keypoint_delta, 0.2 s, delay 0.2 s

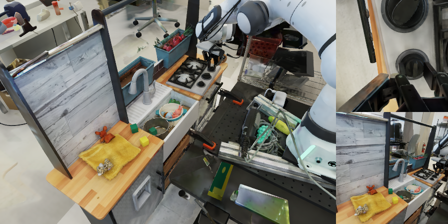R 253 781 1149, 0 100 -1, -79 1 61, 32. Camera 926, 0 71 71, 100 0 0

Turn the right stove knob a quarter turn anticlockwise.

R500500500477500523523500477
